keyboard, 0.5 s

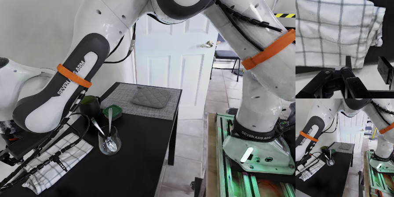R -405 450 367, -20 98 8, -46 -2 -89, 40. Camera 552, -2 53 85, 100 3 0

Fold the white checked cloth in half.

> a8 f10 s5
